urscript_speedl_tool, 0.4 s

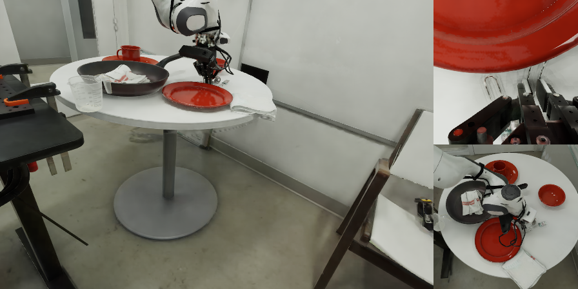R 1 293 1003, 13 97 22, -86 0 52, 13. Camera 307, 6 51 86, 99 -13 0

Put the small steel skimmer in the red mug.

speedl(in_tool([-0.052, 0.042, -0.125, 0.03, 0.21, -0.34]), a=5)
rq_move(254)
